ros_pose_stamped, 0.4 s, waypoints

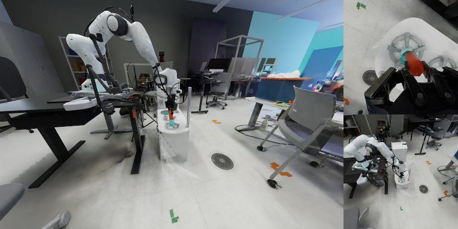R 613 -164 139, -1 1 -100, -56 83 1, 34. Camera 539 -938 453, 10 91 -39, 99 -10 0
pose: {position: {x: 0.6129, y: -0.1640, z: 0.1391}, orientation: {x: 0.295, y: -0.956, z: -0.006, w: 0.006}}
gripper: {position: 0.0336}

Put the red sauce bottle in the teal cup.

pose: {position: {x: 0.6158, y: -0.1650, z: 0.1244}, orientation: {x: 0.295, y: -0.956, z: -0.001, w: 0.001}}
gripper: {position: 0.0000}
